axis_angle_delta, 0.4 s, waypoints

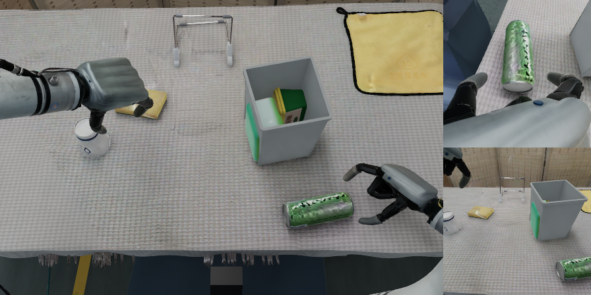R 250 -286 71, -6 78 -62, 99 13 7, 79, tips 15 76 142, 10 147 155, -3 82 89, -22 83 86, -36 84 76. L 371 161 246, -9 15 -98, 51 -84 -17, 56, tips -4 83 134, 11 132 148, 17 78 85, 32 81 77, 49 80 70. Camera -1 -1 849, 45 -2 -89, -7 -100 -2

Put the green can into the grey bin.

right position: -0.2 2.1 -3.6; rotation: -0.71 0.16 -0.68 0.2; gripper: 8.6; thumb: 0.0 0.0 0.0; index: 0.0 0.0 0.0; ring: 0.0 0.0 0.0; little: 0.0 0.0 0.0
left position: 0.0 0.0 0.0; rotation: -0.33 0.04 -0.94 0.1; gripper: 5.4; thumb: 0.0 0.0 0.0; index: 0.0 0.0 0.0
